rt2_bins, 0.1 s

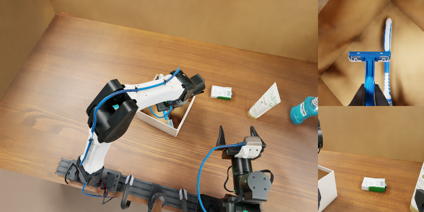R 242 -207 195, 98 20 -2, 20 -98 5, 97. L 334 66 67, 21 38 -90, 52 -82 -23, 10. Camera -19 -14 832, 40 11 -91, 25 -97 0

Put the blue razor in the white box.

0 128 128 128 128 128 128 0 128 128 126 127 128 128 243
